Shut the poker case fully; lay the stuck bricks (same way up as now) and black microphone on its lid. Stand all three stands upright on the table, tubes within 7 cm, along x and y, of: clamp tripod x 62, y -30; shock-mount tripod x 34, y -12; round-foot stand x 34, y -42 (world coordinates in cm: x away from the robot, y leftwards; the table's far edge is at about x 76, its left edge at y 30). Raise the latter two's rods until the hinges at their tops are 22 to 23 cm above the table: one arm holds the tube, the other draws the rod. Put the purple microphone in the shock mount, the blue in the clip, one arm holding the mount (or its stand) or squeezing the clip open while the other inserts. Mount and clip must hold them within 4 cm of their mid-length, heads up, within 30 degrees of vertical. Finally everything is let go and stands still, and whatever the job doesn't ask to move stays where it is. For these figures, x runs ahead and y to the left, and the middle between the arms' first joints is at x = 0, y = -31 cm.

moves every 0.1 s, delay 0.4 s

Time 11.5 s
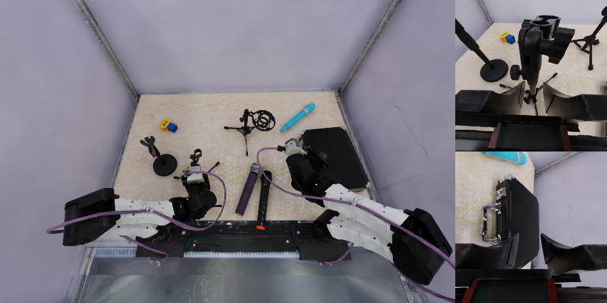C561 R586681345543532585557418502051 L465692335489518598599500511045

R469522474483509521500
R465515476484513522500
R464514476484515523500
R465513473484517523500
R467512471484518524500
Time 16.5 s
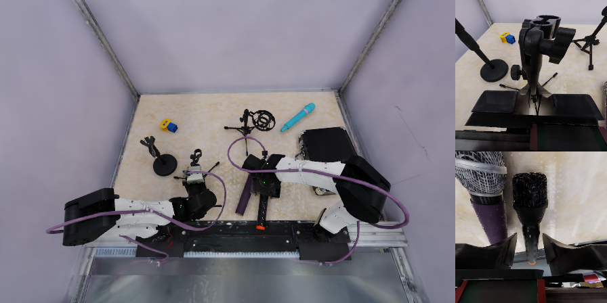C561 R532710316505599516598498479058 L464692335489518598599502511014

R507505498 L503469501
R504502499 L503470502
L504468502
R499498501 L505470502502500496490
R499498501 L504474502502500497490
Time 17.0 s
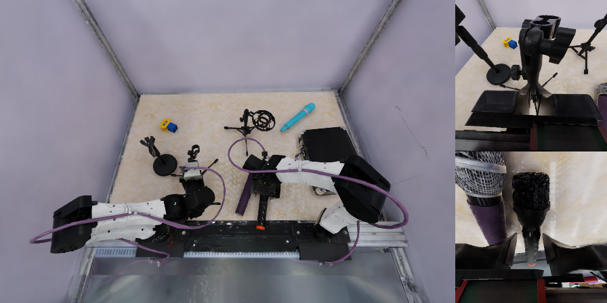C561 R533712316505599515598498480058 L463684335488519598599503511014

R499498501 L504475502502499496490
R500498501 L505474503502499496490
L506472503502499495490
L505472503502499494490
L504476502502500494490
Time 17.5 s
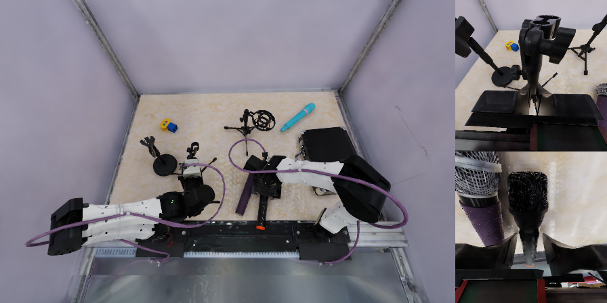C561 R533712315505599514598498481058 L463679335488519597599505511014

L504479502502500494490
L505481502503500494490
L506483502502500494490
L506483502502500494490
L506483502502500494490
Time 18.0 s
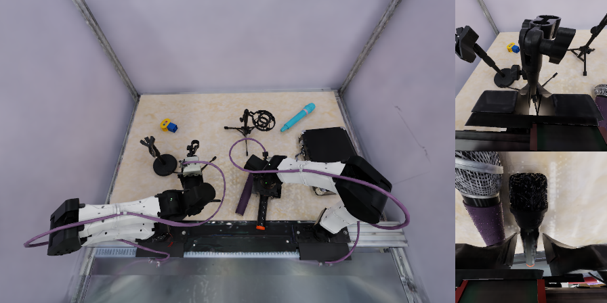C561 R533712316504599515598499480058 L463676335488520597599506511014

L506484502502500494490
L504488501502500496490
L501494501
hold
hold
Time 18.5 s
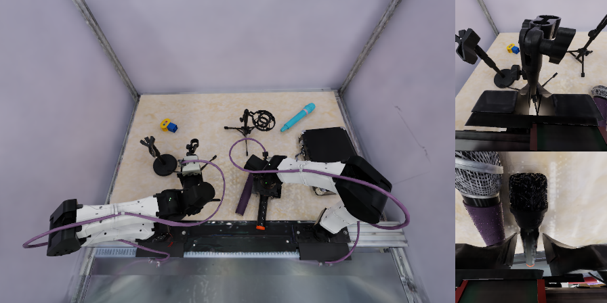C561 R533712316504599515598499480058 L464673335489519598599503511014

hold
R500500500500500499460 L505499510500500499490
R500500500500500499460 L510497520499501499490
R500500500500500499460 L516497532498501499490
R500500500500500499465 L523498539496504500490
